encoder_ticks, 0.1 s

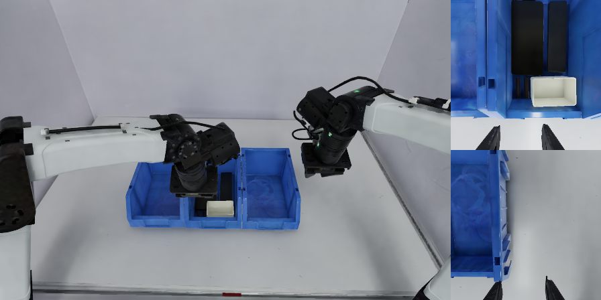R joints 33 96 84 -65 8 32, 310 -227 175, 25 1 -97, 1 -100 0, 39. L joints -59 112 98 -64 -20 -57, 267 69 152, 39 1 -92, 1 -100 -1, 39. Camera -179 -6 675, 76 1 -66, 2 -100 0
2424,3139,3003,1307,2138,2407,39,1378,3324,3159,1325,1821,1395,39

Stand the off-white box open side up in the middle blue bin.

2424,3139,3003,1307,2138,2407,40,1435,3259,3116,1309,1855,1452,39
